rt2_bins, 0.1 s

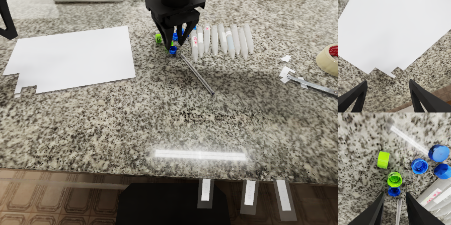R 549 16 28, 0 -1 -100, 49 -87 1, 34. L 472 316 113, 1 0 -100, -55 -84 0, 64. Base. Camera 220 27 258, 50 0 -87, 1 -100 1

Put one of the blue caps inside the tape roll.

0 128 128 127 128 128 128 166 128 128 128 128 128 128 92 128 128 128
